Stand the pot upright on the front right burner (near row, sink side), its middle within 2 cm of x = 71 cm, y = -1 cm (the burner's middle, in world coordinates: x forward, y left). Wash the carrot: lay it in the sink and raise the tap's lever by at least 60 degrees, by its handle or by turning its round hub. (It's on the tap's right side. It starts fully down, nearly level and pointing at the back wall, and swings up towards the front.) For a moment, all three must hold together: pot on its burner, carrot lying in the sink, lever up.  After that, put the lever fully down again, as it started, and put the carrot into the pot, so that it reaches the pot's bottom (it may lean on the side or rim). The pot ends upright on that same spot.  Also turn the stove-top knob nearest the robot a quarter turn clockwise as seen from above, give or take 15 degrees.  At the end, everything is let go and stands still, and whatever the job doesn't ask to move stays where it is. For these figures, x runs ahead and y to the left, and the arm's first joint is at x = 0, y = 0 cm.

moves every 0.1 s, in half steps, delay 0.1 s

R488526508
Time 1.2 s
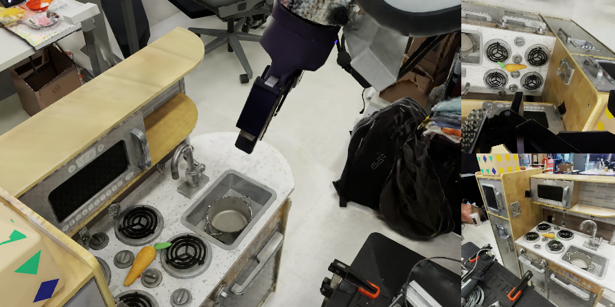C544 R510593352472596499461487409089e628533286

R478552515500498496500
R463602523500498494495
R451642531502496492495
R445670535502494490492
R445680535502494490495
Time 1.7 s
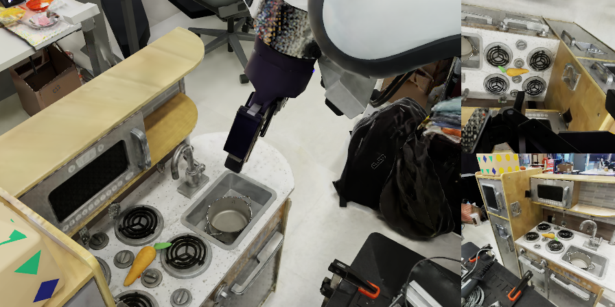C544 R506607355474597498460488409084e621531290

R445680535504492490493
R445676537504492490500
R445672535504492490494
R443672537502492490500
R441672539502492490493
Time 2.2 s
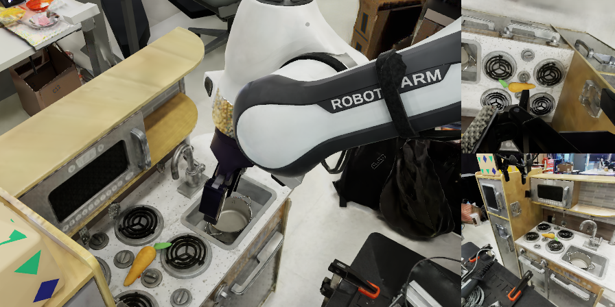C544 R497642360482598498461491408075e601532301

R437672541502492490500
R433672542504492490493
R431672544504492492500
R429674544504492492494
R431676546504492490500
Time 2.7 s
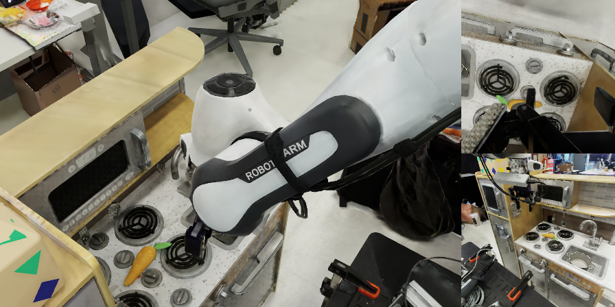C544 R490674365488599498463494407066e577541315

R429678546504492490494
R429680548504492490500
R427680550504492490493
R429682550504494492500
R431668550504494492494
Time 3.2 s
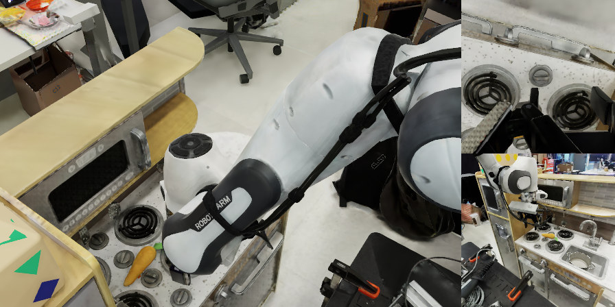C544 R481706370496600498466496406058e556561326

R435656549506494492500
R449620541506496494500
R463586531506496496500
R475546523506498498500
R482516520
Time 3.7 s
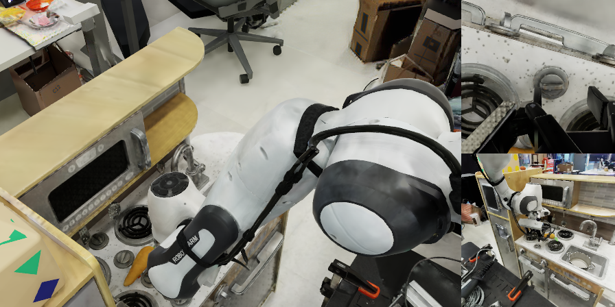C544 R475732374499600498468498405053e544583332

R486498518
R488494516
R492494514
R496498510
R500500504
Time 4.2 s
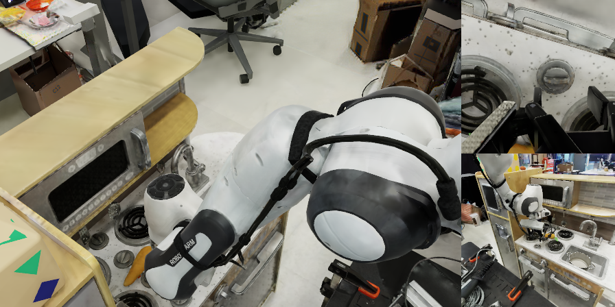C544 R472732376499600500469500405053e543586332

hold
R502504500
hold
hold
hold
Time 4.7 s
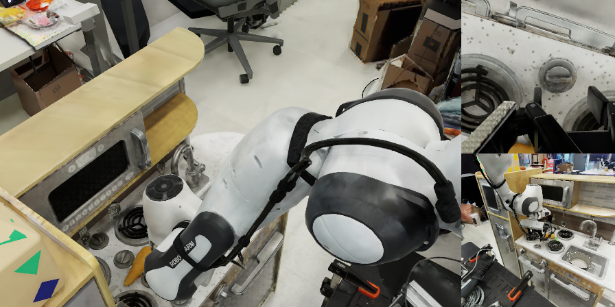C544 R472733377499600501469501405053e543586332

hold
hold
hold
hold
hold
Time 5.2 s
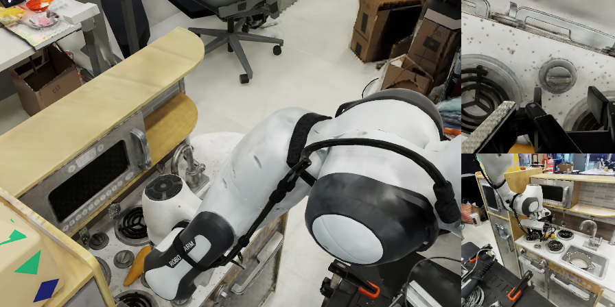C544 R472733377500600501469501405053e542587332

R498520502500502500500
R496540506
R498550506500504500495
R500554504500504500495
R498548504
R494540504
R492530506
